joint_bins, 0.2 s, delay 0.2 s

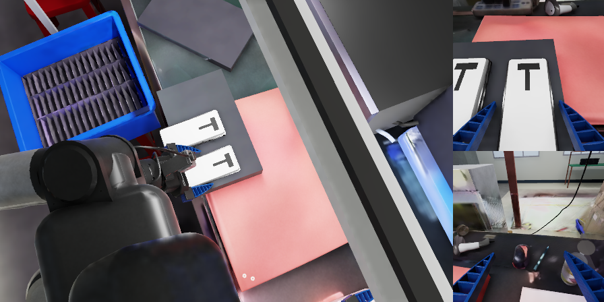R joints 14 -20 6 -133 -8 36 -80, 437 -213 245, 95 15 -29, 15 -99 -1, 102. L joints 66 26 -14 -137 -36 11 43, 168 263 112, 80 0 -60, 1 -100 1, 92. Camera 137 -8 1158, 10 27 -96, 94 -35 0

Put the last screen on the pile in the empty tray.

128 128 128 128 128 128 128 255 127 126 128 131 127 126 128 232
